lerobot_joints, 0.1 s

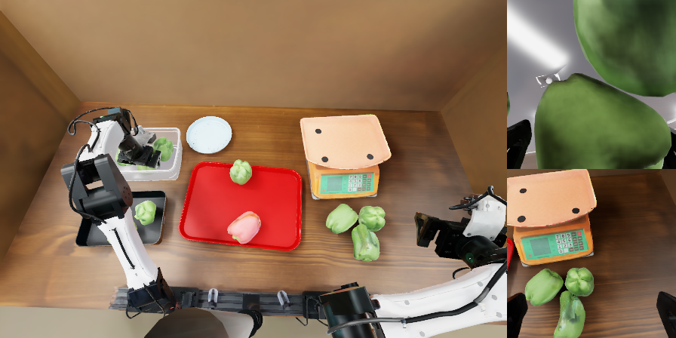R joints -76 65 77 -80 -45 -61, 169 -420 312, 76 -7 -64, -10 -100 -1, 95. L joints 21 133 110 -64 3 30, 440 399 51, 7 -3 -100, -15 -99 2, 92. Camera -4 -12 845, 48 2 -88, 3 -100 0
{"right_j1.pos": -75.7, "right_j2.pos": 64.8, "right_j3.pos": 76.9, "right_j4.pos": -79.8, "right_j5.pos": -45.1, "right_j6.pos": -60.6, "right_grip.pos": 99, "left_j1.pos": 21.2, "left_j2.pos": 133.3, "left_j3.pos": 110.2, "left_j4.pos": -64.3, "left_j5.pos": 2.6, "left_j6.pos": 30.1, "left_grip.pos": 96}

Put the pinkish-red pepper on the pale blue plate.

{"right_j1.pos": -75.7, "right_j2.pos": 64.8, "right_j3.pos": 76.9, "right_j4.pos": -79.8, "right_j5.pos": -45.1, "right_j6.pos": -60.6, "right_grip.pos": 100, "left_j1.pos": 20.9, "left_j2.pos": 121.7, "left_j3.pos": 104.5, "left_j4.pos": -62.7, "left_j5.pos": 2.3, "left_j6.pos": 30.2, "left_grip.pos": 97}
